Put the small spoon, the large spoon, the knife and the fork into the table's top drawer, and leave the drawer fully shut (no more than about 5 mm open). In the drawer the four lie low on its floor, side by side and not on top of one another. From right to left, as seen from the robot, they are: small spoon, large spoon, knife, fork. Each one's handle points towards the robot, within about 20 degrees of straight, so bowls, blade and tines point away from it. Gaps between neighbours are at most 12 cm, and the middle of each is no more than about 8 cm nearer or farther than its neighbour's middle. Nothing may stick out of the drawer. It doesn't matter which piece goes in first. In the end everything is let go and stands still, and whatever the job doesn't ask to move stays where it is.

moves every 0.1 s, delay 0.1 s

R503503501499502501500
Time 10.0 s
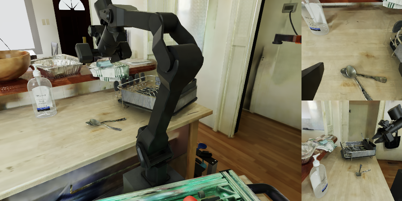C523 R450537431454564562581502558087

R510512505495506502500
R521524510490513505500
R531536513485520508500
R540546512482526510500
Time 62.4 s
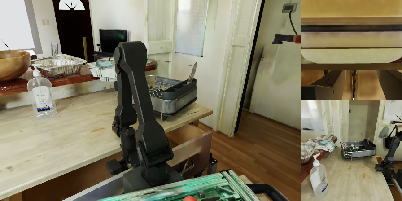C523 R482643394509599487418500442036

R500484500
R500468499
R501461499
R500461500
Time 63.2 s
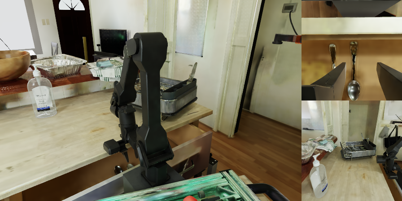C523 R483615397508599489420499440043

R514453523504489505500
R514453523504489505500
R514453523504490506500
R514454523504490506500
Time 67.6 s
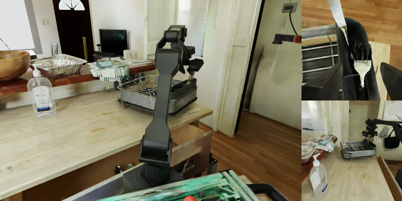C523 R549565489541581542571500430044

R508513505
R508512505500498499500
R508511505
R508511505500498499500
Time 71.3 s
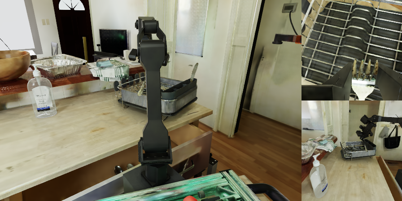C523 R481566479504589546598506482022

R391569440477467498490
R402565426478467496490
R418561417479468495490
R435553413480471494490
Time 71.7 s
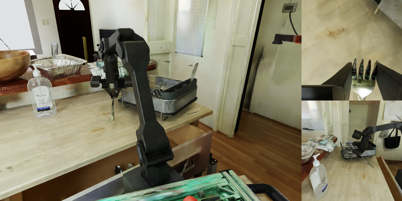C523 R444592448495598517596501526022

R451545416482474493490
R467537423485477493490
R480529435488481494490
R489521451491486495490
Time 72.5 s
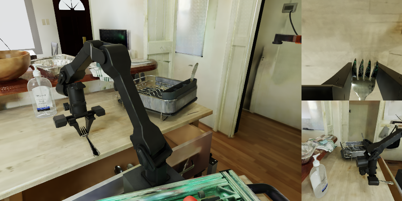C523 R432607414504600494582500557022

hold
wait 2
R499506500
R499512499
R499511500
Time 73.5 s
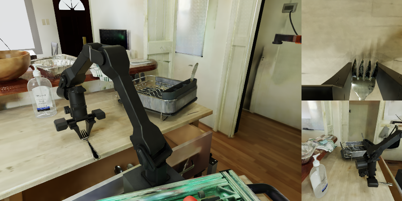C523 R431611414504600494582500558023

R500500500500500500522
hold
hold
hold
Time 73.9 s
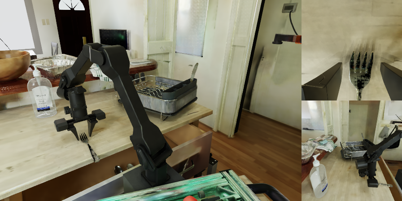C523 R431611414504600494582500558044

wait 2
R500488500
R500477499
R507475493503498504488
R515479486505496507488
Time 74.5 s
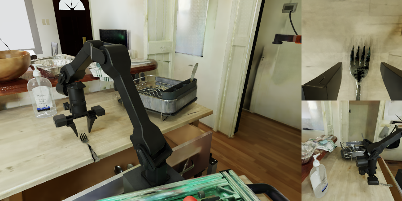C523 R433603413501600496581502559032

R519483482506495507500
R518482482506495507500
R510489489505477504500
R504497496505458500500
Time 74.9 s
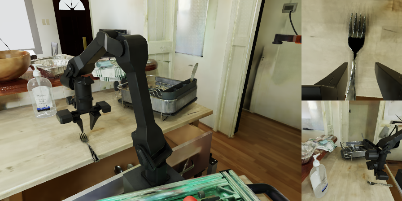C523 R438597407493600502572504569031

R500501499504449498500
R500500500504449498500
R500500501504450498500
R500500500504449498500
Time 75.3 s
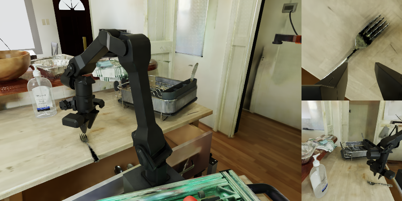C523 R438598407493600502508499600031

R501500499504449498500
R501501500504449498500
R501501500504449498500
R500501500504450498500
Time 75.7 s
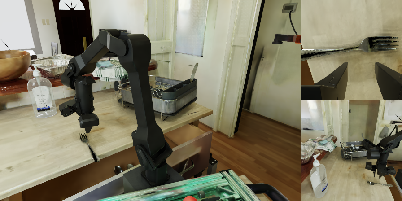C523 R438598407493600502441494580031

R500501500503470499500
R501500500501490499500
hold
hold
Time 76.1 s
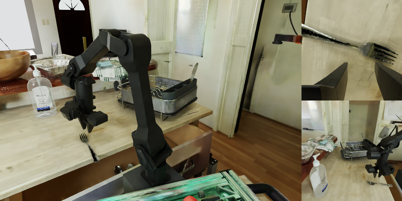C523 R438597407493600502422493562031

hold
hold
R500501497501498500500
R502501491504490500500
R504502483509481500500
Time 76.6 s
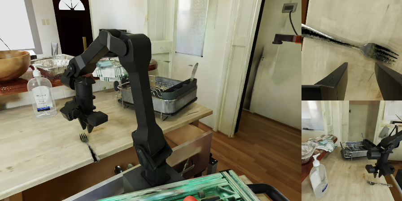C523 R438598406493600503419492558031

R507503476513472500500
R510504473516466499500
R514506471519462498500
R516508471520461498500
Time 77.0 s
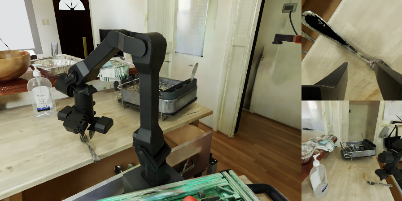C523 R443600394487596523401485506031

R518511474521461498500
R518512478521464498500
R518512481519468497500
R516511486517473497500
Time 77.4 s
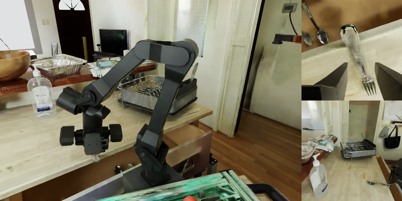C523 R449604386476589537409492460031

R513510490513480498500
R507506494508488499500
R503502499503496500500
hold
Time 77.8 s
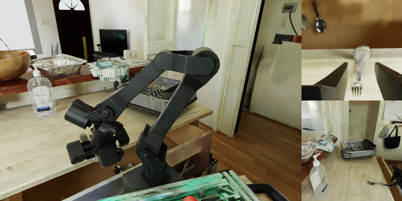C523 R452606384469585543418499443031

hold
hold
hold
R499506500
R497511501
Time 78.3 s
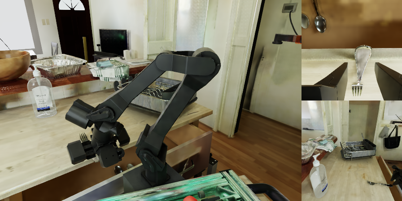C523 R452607384469585543418499442031

R496514501500501500500
R496515501
R497510501
R500506501
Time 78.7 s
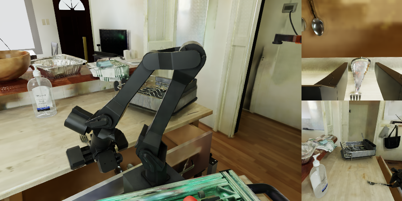C523 R451612384469585543418499443031

R500505501
R501504501500501500469
R500502501500501500469
R500500500500501500482
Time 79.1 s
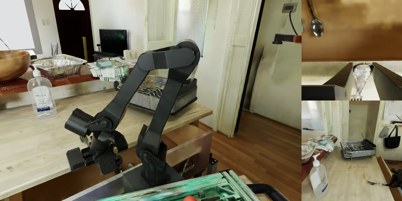C523 R451613384469585544418499443018

R500500500500500500483
R501501500500500500483
R501500501500500500483
R502486486494498496490
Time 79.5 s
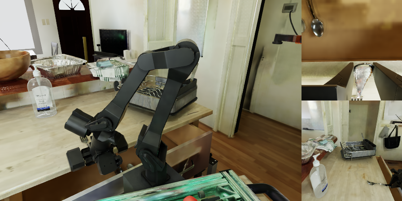C523 R451613384469585544417499444018

R505473472488495492490
R507469464485494490490
R505471465485495491490
R505473464486494491490
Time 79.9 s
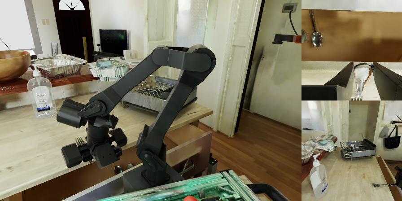C523 R453603372479594526422499438018

R505474464486494491490
R506475464485494490490
R506475464485495490490
R506475464485494491490
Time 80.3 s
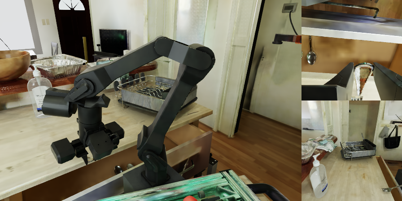C523 R456593357491599505426496432018

R506475464485494491490
R506476464485494490490
R505476463485494490490
R505476464485495491490
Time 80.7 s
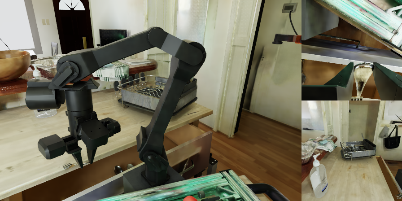C523 R459583343505599484432492427018

R506476464485495491490
R503486479491496494490
R500495493497498498490
hold
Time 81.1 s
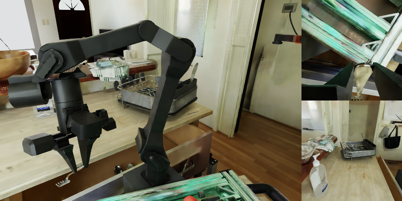C523 R460577333515595472434488426018

hold
hold
hold
R495504503500501500490
R485518512502503499490
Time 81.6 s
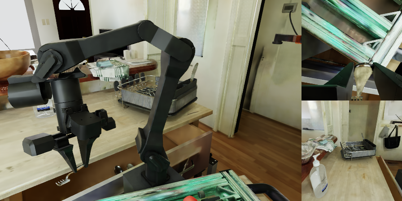C523 R459578334515595472433489426018

R473535525503506498490
R468552540504508497490
R473563551503509496490
R485569557502509495490
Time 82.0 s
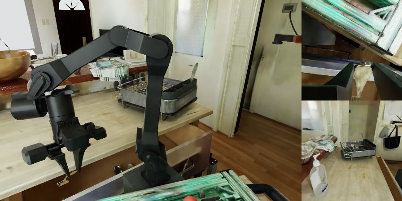C523 R448596348516595474426494433018

R498569556501508495490
R508562549501508495490
R514548537500507495490
R511529521500504497490
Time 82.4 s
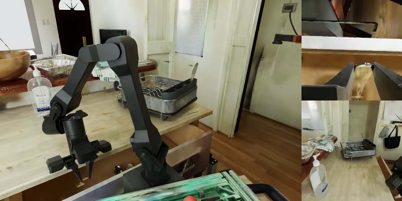C523 R450621368519594473419500442018

R506512508
R502503501
R500500501
hold
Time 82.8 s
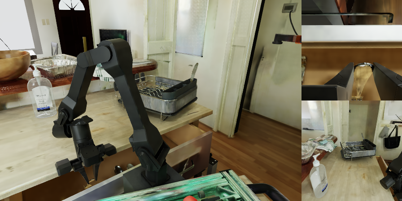C523 R451624369519594473418500442018

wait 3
R500506500502500502490
R500512500503500503490
R500515501504500503490
R499515501504500503490
R500515501504500503490
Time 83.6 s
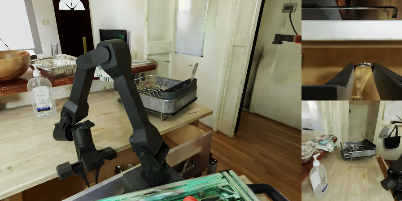C523 R451629370516596477419500442018

R500515501504500503490
R500515501504500502490
R499515501503500502490
R499515501503501502490
